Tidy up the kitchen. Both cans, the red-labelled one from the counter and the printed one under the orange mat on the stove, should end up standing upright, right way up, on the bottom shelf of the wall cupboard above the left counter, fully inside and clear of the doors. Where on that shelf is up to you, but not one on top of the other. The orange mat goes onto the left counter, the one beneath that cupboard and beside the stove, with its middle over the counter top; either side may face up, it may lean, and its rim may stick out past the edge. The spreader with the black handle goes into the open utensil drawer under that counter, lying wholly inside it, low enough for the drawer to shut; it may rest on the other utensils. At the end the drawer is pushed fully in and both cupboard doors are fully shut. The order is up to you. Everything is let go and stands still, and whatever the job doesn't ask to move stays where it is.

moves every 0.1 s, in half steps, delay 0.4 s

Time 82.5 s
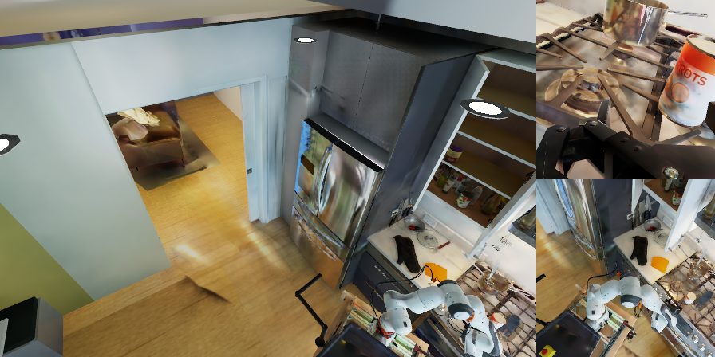C541 R863981424571524566571479433089e757866411

R523488473517510501500
R518486484512508499500
R514484489511508496500
R511484490509508495500
R511486490509506495500
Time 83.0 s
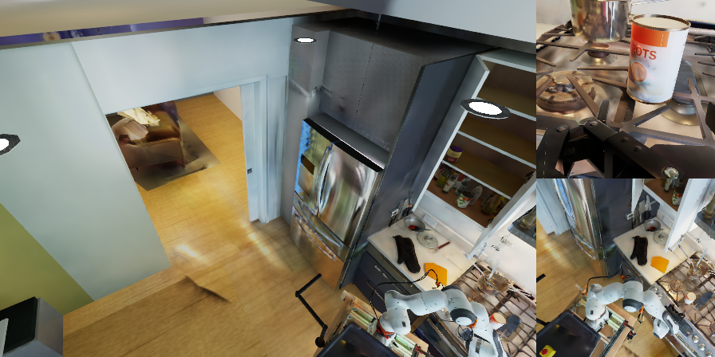C541 R868984411575522563565498424089e761871405

R510486491508506497500
R506488492508506497500
R503492493505504498500
R502496495
hold
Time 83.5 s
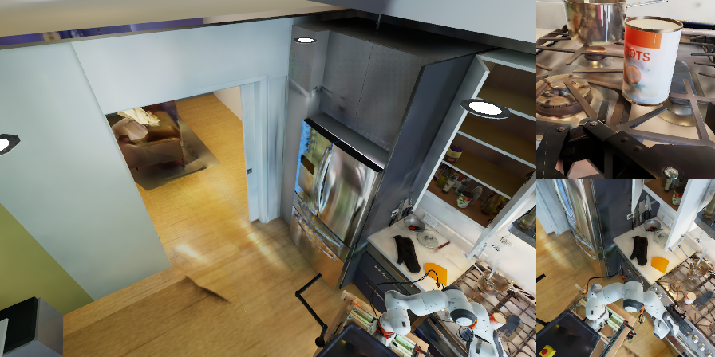C541 R869983410575520562564499423089e762872405

hold
hold
hold
R512504512
R526508525
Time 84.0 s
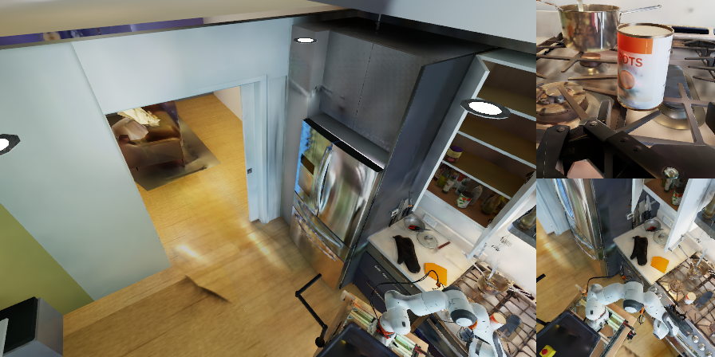C541 R871982409577517561562501421089e762873405

R548516544
R566524558
R576530565
R581532564496498505500
R579526559494500504500
R576520551494500504500
R566516543496502505500
R559514535
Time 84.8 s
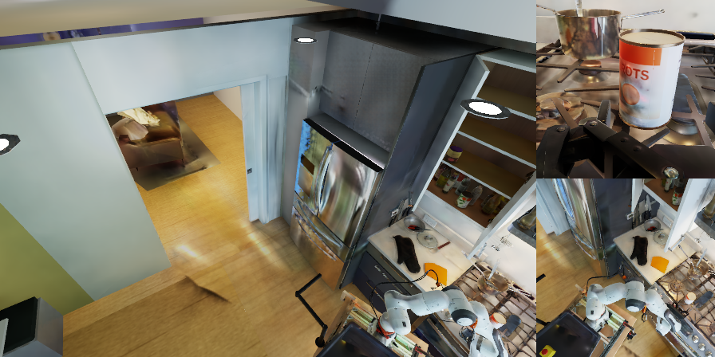C541 R879983417577515562562502422089e765876407

R549512528
R542512523
R531512514
R521512507
R514512502
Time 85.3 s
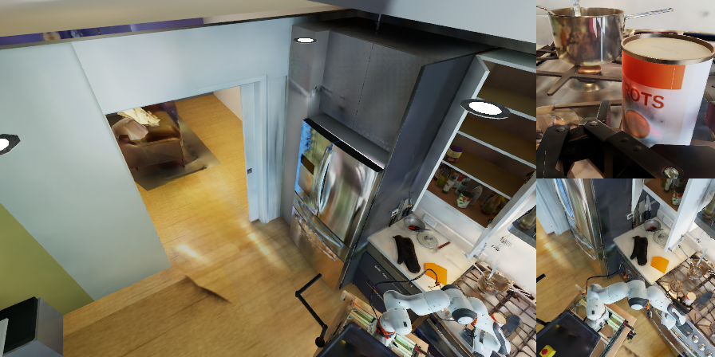C541 R890984426576516563563502422089e769882411

R509510500
R508510501
R505506502
R503504503
hold
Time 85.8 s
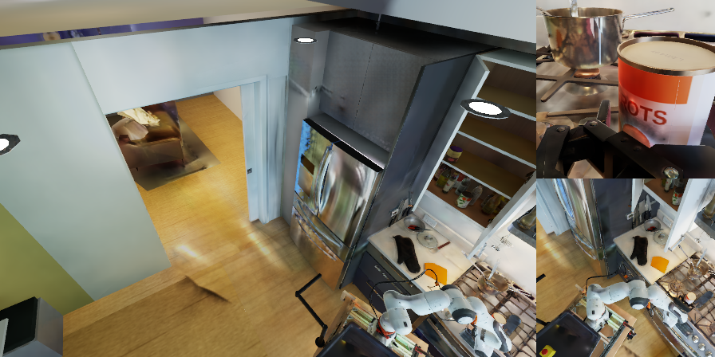C541 R894985429576516563563502423089e770885412

hold
hold
hold
hold
R500498500501500498460
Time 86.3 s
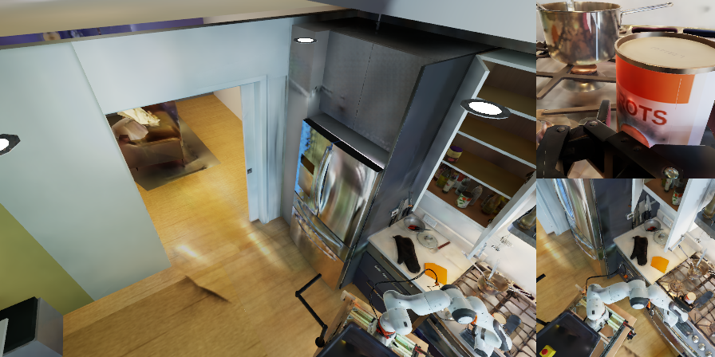C541 R895986429577518561562501422089e770885413

R500498500501500498460
R500500500500498500460
R500500500498498499460
R498500499498498499460
R498500499498498499460
R498500499498498499460
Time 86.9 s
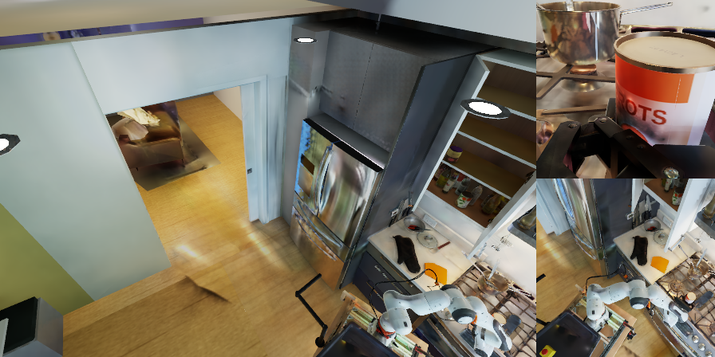C541 R895986429577518561562502422076e770885413

hold
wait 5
R497482501
R497466501
R492440508
R488416517
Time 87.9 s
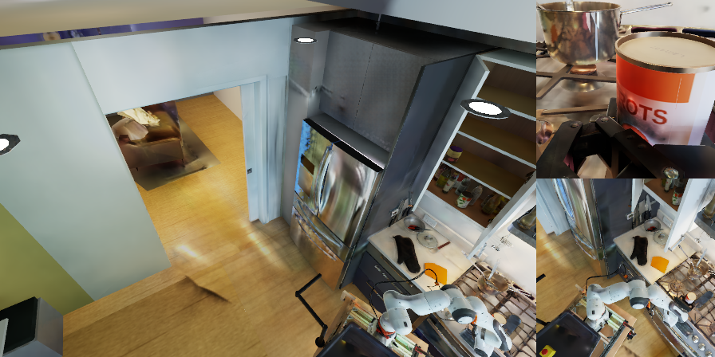C541 R895986429577518561562501422075e770885413

R473404536503498499490
R456400555504496502490
R428412582504494502490
R406424603505492504490
R388430623503490503490
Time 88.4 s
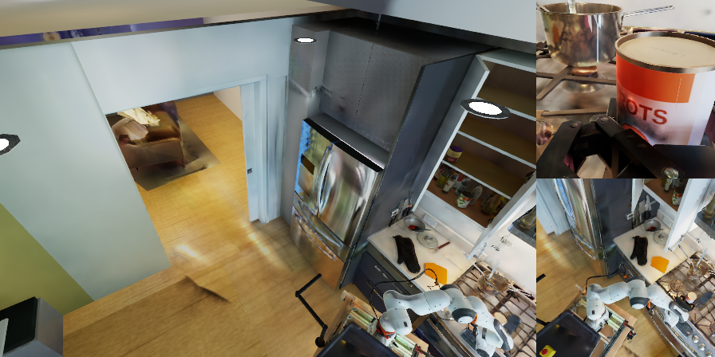C541 R895984429576518562563500422075e770884413

R377432633503488503490
R371428637502490501490
R370424635503490499490
R370422630503492499490
R371422627503494499490
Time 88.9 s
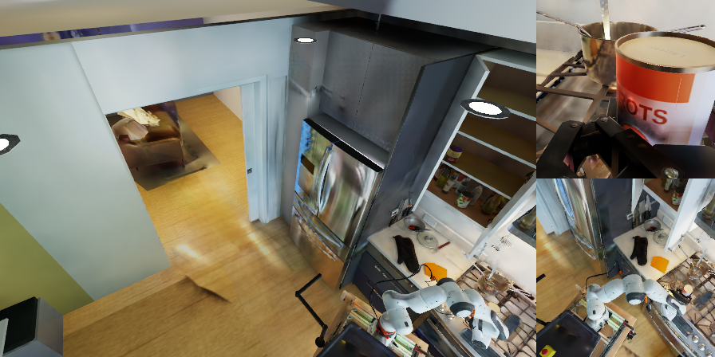C541 R886974445572518567569500427075e763873418

R375422624503494499490
R375422624503494499490
R377420623503494499490
R380418622503492499490
R384414621503492497490
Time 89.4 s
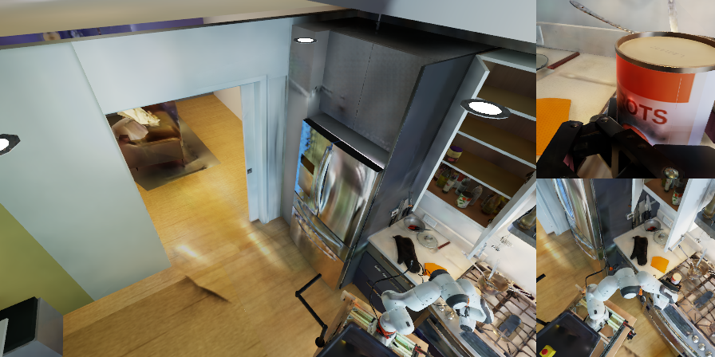C541 R865968471563519575576501435075e753861424

R388410619503492497490
R393404617503492499490
R398398616501492498490
R405390615501490498490
R407382614503490499490
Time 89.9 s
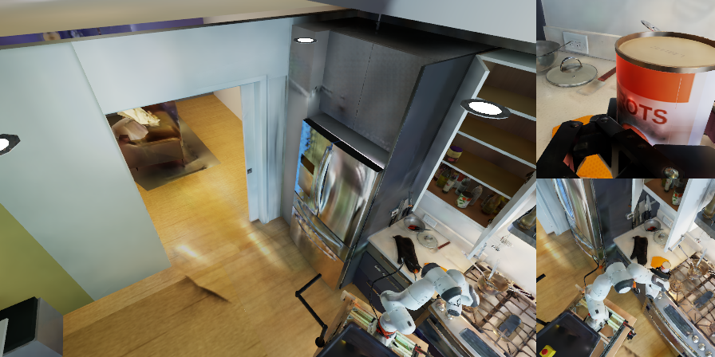C541 R846960497556519581582501443075e741853430

R415376613504490500490
R422372610505490502490
R433364610505490502490
R442360610505488502490
R449354609505488504490
